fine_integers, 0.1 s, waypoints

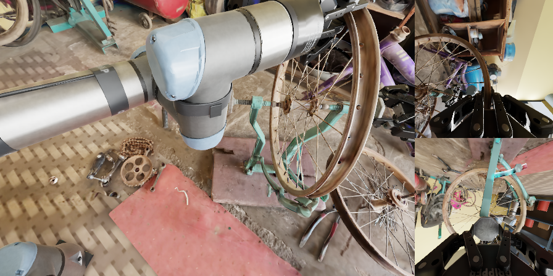R 586 -264 406, -27 96 0, -95 -26 -18, 61. L 544 -100 616, 75 -66 -3, 1 -3 100, 17. Camera 152 4 751, 54 19 -82, 33 -94 -1
58619,-26377,40559,-14594,9164,12766,6141,54357,-10017,61565,15025,6616,6705,1738

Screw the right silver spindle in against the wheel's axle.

58658,-26459,40579,-12455,13748,16620,2686,54277,-10053,61634,15022,6608,6705,21
